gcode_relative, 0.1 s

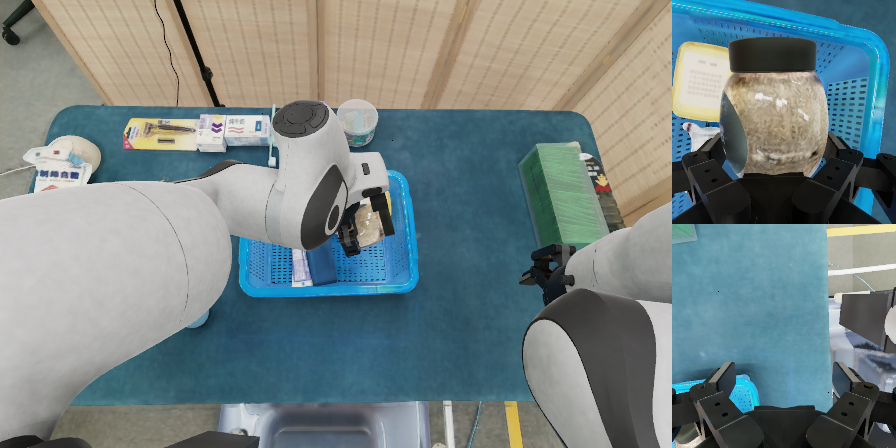R 333 -252 299, 0 0 -100, -100 -1 0, 85. L 497 1 136, -2 -24 -97, -96 -27 8, 82. Camera 215 15 826, 39 2 -92, 10 -99 2

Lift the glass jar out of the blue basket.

T2 G91 G1 X0.4 Y-4.1 Z6.2 A-4.0 B-0.3 C-0.7 S41.6
